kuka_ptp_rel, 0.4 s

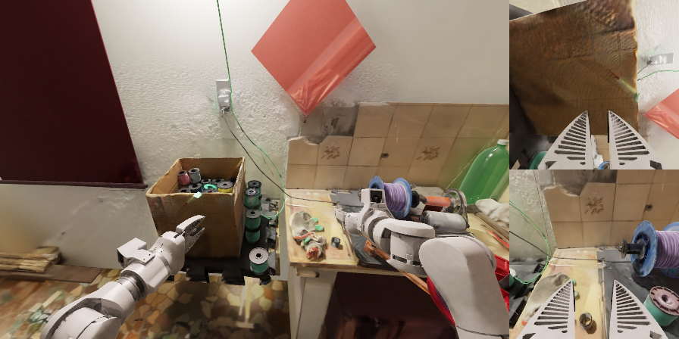R joints -78 -13 7 -139 37 -69 -30, 448 -297 155, 86 -12 -49, -13 -99 0, 66. L joints 109 18 -12 -134 -109 15 16, 366 198 182, 93 -31 -18, 14 -14 98, 31. Base. Camera -118 27 613, 89 0 -45, 0 -100 0

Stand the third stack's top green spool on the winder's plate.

R: PTP_REL {A1 1.95, A2 -8.10, A3 -2.88, A4 3.54, A5 3.79, A6 3.01, A7 8.31}
R: GRIP(66.0)
L: GRIP(31.6)
